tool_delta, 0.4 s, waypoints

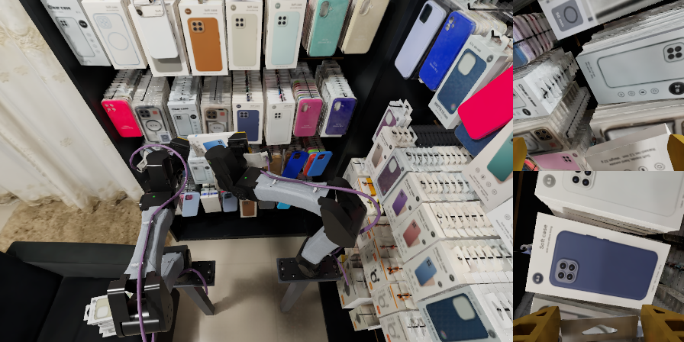R -20 599 567, 25 13 96, 25 95 -19, 50. L -243 647 552, -1 31 95, 32 -90 30, 93. Camera 1192, 2 80 60, 100 -2 0

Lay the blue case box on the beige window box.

R452505496508493524496 L500516488477504478500
